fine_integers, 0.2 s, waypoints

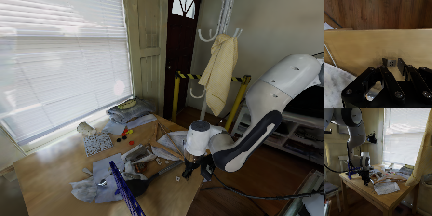R 407 388 19, 0 0 -100, -38 93 0, 30. Camera 171 703 659, 73 -44 -52, -50 -87 3
40713,38774,1911,6045,-30802,-13,2990

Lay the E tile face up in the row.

40666,38753,2193,6033,-30795,-61,2949
